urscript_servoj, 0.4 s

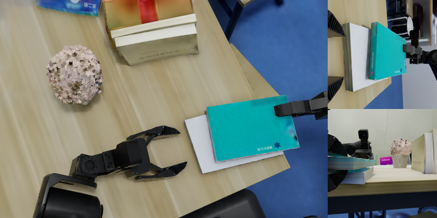R joints 16 -51 0 -85 -76 65 70, 266 -258 39, 25 97 -1, -1 -1 -100, 20. L joints -1 34 -29 -110 3 9 -66, 275 -10 19, -14 -90 -42, -99 16 -1, 67. Camera 216 58 901, 18 -7 -98, -38 -93 0
servoj([0.2774, -0.8895, -0.0049, -1.4890, -1.3275, 1.1311, 1.2141]) # right
rq_move(202) # right
servoj([-0.0091, 0.5915, -0.5048, -1.9215, 0.0553, 0.1524, -1.1470]) # left
rq_move(75) # left

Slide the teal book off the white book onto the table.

servoj([-0.1575, -0.8219, 0.2086, -1.2224, -1.1987, 1.2356, 1.2879]) # right
rq_move(255) # right
servoj([0.0015, 0.5513, -0.5288, -1.9472, 0.0200, 0.2123, -1.0860]) # left
rq_move(76) # left
